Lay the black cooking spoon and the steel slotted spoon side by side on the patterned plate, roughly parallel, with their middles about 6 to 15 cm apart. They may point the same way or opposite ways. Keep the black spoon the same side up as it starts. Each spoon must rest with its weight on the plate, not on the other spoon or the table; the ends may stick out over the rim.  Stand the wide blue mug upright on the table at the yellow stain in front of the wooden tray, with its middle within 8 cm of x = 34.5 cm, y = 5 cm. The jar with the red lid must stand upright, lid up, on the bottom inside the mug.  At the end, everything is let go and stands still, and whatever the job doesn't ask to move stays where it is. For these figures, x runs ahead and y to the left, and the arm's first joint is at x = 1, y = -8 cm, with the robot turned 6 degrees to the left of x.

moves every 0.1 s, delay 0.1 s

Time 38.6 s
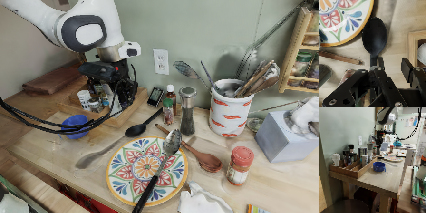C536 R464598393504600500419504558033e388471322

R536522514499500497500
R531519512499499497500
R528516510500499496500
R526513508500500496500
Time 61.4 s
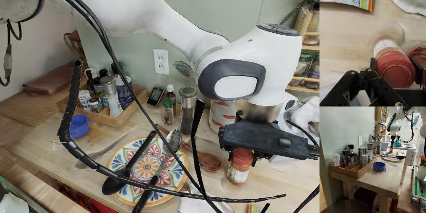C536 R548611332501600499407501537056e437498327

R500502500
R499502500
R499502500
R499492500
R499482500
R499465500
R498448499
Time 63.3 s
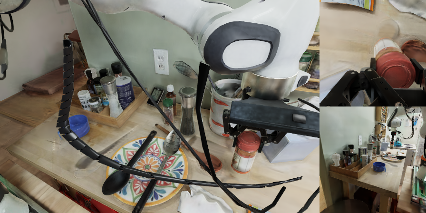C536 R548597332500600500407500537056e434494326

R499503500
R501501500
R503500499
R503500500
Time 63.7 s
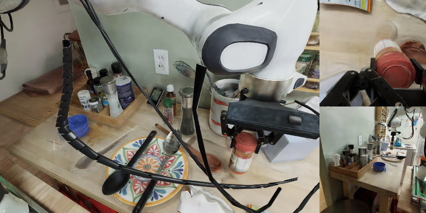C536 R547598332499600499407499537056e434494326

R503500500
R503500501
R503500501
R503500501
R502500501
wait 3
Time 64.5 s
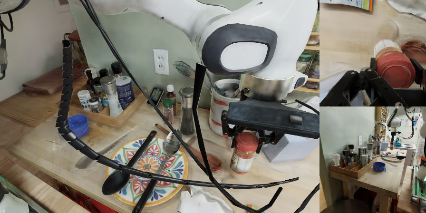C536 R547598333500600499407500537056e432493326

hold
R487496505
R474492511
R461488515
R452487518
R447487518
R446489517
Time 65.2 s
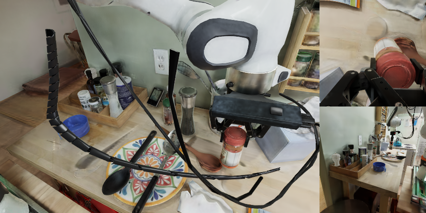C536 R538595338500600499407500537055e426487326

R445491516
R446493515
R447494515
R448494515
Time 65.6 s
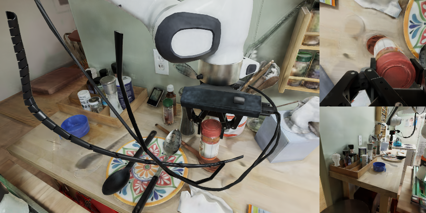C536 R524594344499600499407500537055e416480325

R448494516
R449494516
R449494517
R450494517
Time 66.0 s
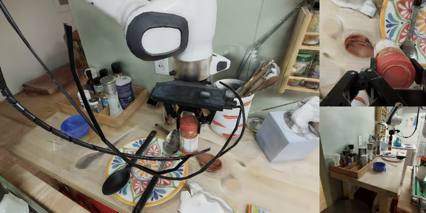C536 R510593350499600499407499537055e406475322

R451494516
R452495516
R452495516
R453495516
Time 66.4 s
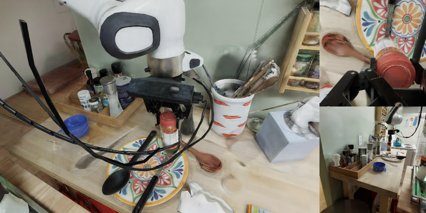C536 R496593356499600499407499536055e397472319

R453494516
R453494516
R454494516
R455494516
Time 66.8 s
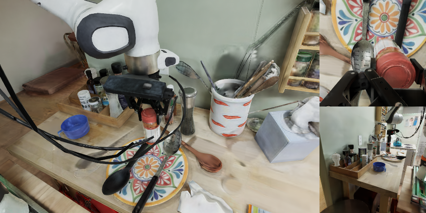C536 R482593362499600499407499536055e389470315

R455494516
R456493516
R456493516
R457493517
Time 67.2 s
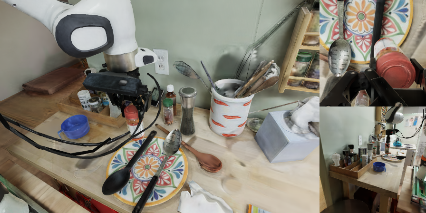C536 R468593368498600499407499536055e381469311

R457493517
R457494517
R457494518
R457494518
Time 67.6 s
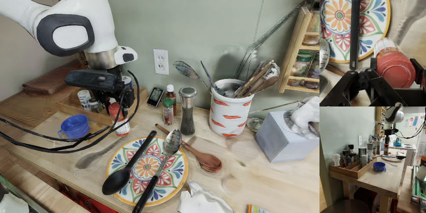C536 R454593373499600498407500536055e374469308

R457493519
R456493520
R456493521
R455493521
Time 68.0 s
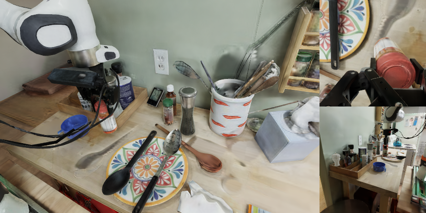C536 R441593378500600498407501536055e369470304

R454493521
R454493521
R454493521
R454493521
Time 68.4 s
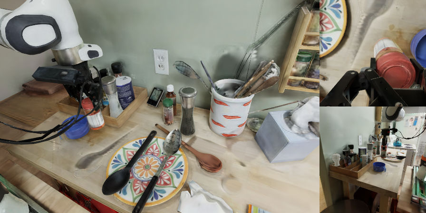C536 R428593384501600498407502536055e365471301

R454493521
R456493520
R460493519
R465493516
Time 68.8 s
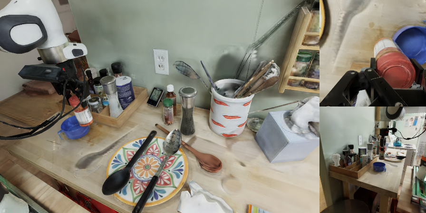C536 R416593390502600499407502536055e363471298

R471494514
R475494512
R481494509
R483493508
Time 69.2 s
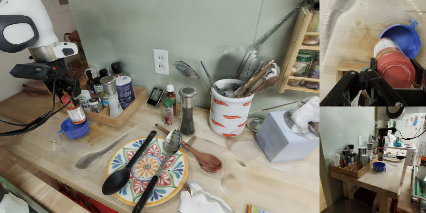C536 R409593393502600499407502536055e362471297

R485493508
R486493508
R485493508
R485493509
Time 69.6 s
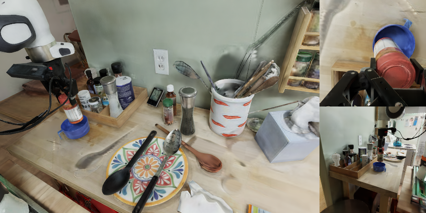C536 R406593394502600499407502536055e362472297

R485493509
R488493508
R491492507
R494492506
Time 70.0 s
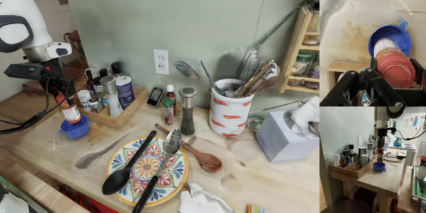C536 R404593394502600499407502536055e362472297

R494492506
R494492506
R494492506
R495493506
R496494504
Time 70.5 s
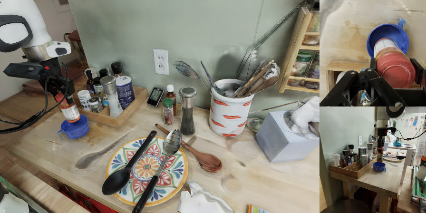C536 R403592396501600500407501537055e361472297

R498496501
R499498500
hold
hold
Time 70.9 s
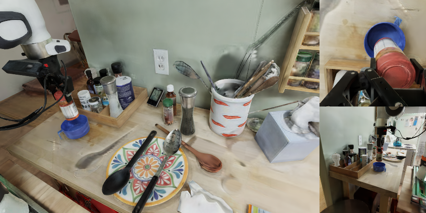C536 R402591396500600500407500537055e361472297

R501501499
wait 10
R500516501
R500531502
R500536503
R500544505
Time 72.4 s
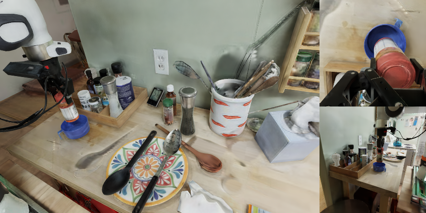C536 R402596395500600499407500537055e363471300

R501547505
R501542505
R501536505
R501524505
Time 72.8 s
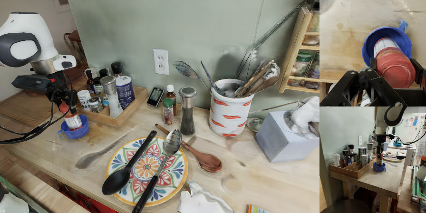C536 R402607395499600498407500537055e368470308

R501514505
R502507504
R502503504502499498490
R502502504502499497490
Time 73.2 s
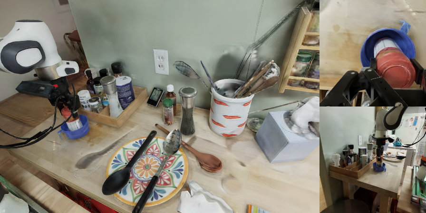C536 R402610396499600498407499537055e370469312

R502502503
R501502500500500498525
R501502499500500499525
R501502499500500500525
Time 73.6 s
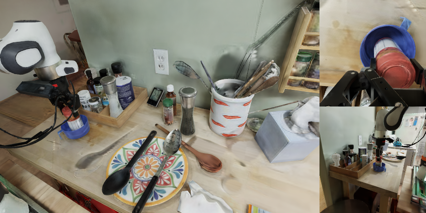C536 R402610397500600499407501537062e370469312

R501501499500500500518
R501501498500500500509
R500501498
hold
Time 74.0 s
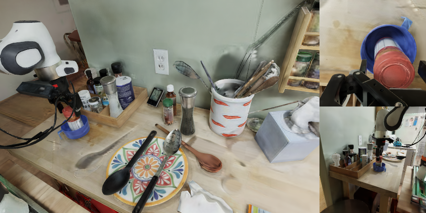C536 R402610397501600500407501537080e370469312

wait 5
R500489500
R500480500
R500460500
R499442499
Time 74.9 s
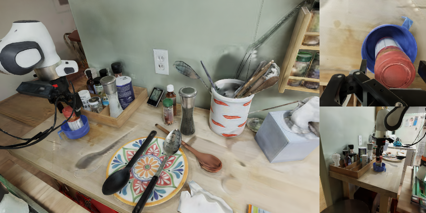C536 R403608397501600500407501538080e368470309

R497433499
R496431498
R494450496
R494469494
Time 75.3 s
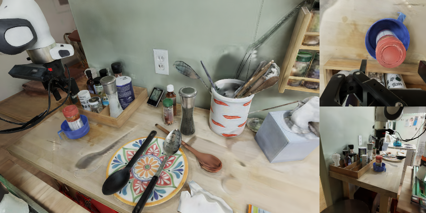C536 R404592398502600501408502539080e363471300

R494485494498498502500
R494493494497498502500
R494495495497498502500
R495495496498498502500
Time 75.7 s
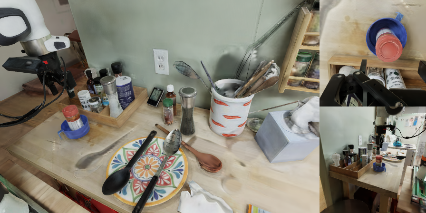C536 R403589397502600500408502539080e361472296

R496494498499498502500
R497494499
R498496500
R499498500
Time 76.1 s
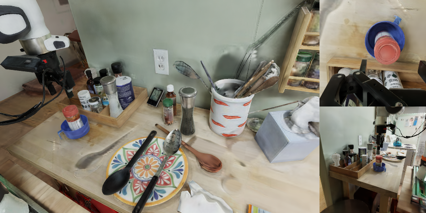C536 R403588397501600499407501537080e361472296

hold
hold
hold
hold
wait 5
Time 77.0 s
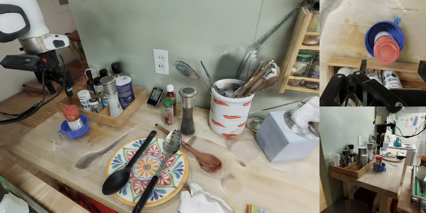C536 R402588397501600499407501537080e361472295

hold
hold
hold
hold
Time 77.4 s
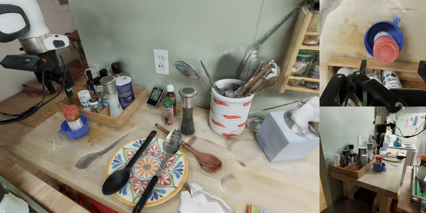C536 R402588397500600499407501537080e361472295

hold
hold
hold
hold
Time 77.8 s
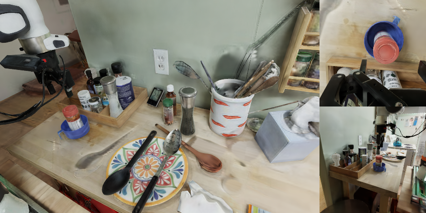C536 R402588397500600499407501537080e361472295

done
